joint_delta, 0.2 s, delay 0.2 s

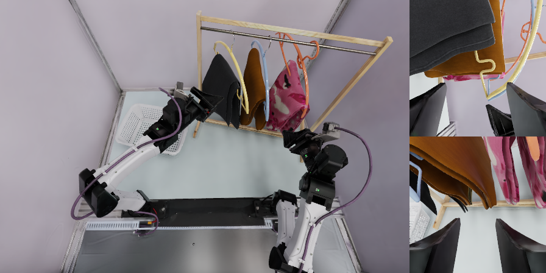R joints -22 27 52 -34 -25 23, 212 -301 335, 99 6 -13, 0 -90 -44, 42. L joints -42 78 73 -1 -4 -72, 316 -19 392, 78 -62 -9, -13 -30 94, 70. Camera -166 25 958, 51 0 -86, -1 -100 0

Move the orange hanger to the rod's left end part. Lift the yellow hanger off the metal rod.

R368580503751354433499 L488612626605456434499
